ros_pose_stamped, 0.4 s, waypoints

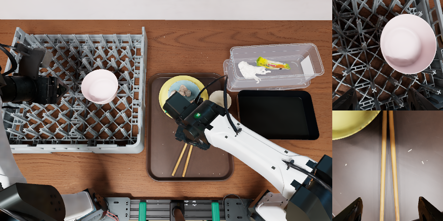R 220 -49 90, 7 -2 -100, -36 -93 0, 53. L 324 337 237, 43 -28 -86, -23 -95 20, 50. Camera 63 33 793, 33 0 -94, 1 -100 0
right_pose: {position: {x: 0.2199, y: -0.0491, z: 0.0898}, orientation: {x: 0.983, y: -0.181, z: 0.037, w: 0.005}}
right_gripper: {position: 0.0525}
left_pose: {position: {x: 0.3245, y: 0.3369, z: 0.2367}, orientation: {x: 0.961, y: -0.087, z: 0.233, w: 0.124}}
left_gripper: {position: 0.0496}

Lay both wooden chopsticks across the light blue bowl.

right_pose: {position: {x: 0.2132, y: -0.0457, z: 0.0174}, orientation: {x: 0.983, y: -0.180, z: 0.034, w: 0.010}}
right_gripper: {position: 0.0520}
left_pose: {position: {x: 0.3244, y: 0.3367, z: 0.2366}, orientation: {x: 0.960, y: -0.087, z: 0.233, w: 0.125}}
